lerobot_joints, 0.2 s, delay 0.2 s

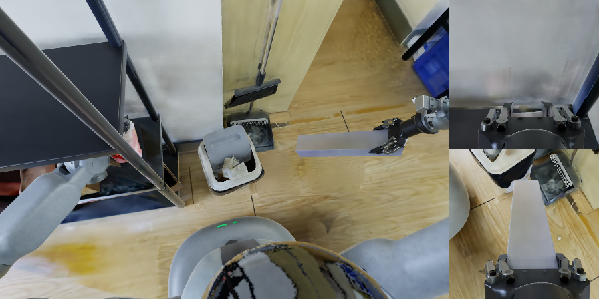R joints -79 -55 -10 92 80 21 -54, 344 -512 493, 11 28 -95, 89 -45 -3, 67. L joints 145 15 -108 -113 -114 25 -41, 593 315 502, 75 -2 -66, -3 -100 0, 45. Camera 122 32 1252, 36 -7 -93, -19 -98 0
{"right_j1.pos": -78.7, "right_j2.pos": -55.2, "right_j3.pos": -10.4, "right_j4.pos": 92.2, "right_j5.pos": 80.2, "right_j6.pos": 20.7, "right_j7.pos": -54.4, "right_grip.pos": 70, "left_j1.pos": 145.1, "left_j2.pos": 15.0, "left_j3.pos": -107.7, "left_j4.pos": -113.1, "left_j5.pos": -114.1, "left_j6.pos": 25.0, "left_j7.pos": -41.4, "left_grip.pos": 47}

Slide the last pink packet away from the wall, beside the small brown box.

{"right_j1.pos": -77.9, "right_j2.pos": -53.0, "right_j3.pos": -4.8, "right_j4.pos": 92.2, "right_j5.pos": 84.3, "right_j6.pos": 22.7, "right_j7.pos": -57.9, "right_grip.pos": 28, "left_j1.pos": 145.2, "left_j2.pos": 7.1, "left_j3.pos": -107.1, "left_j4.pos": -123.4, "left_j5.pos": -113.5, "left_j6.pos": 24.3, "left_j7.pos": -44.1, "left_grip.pos": 46}
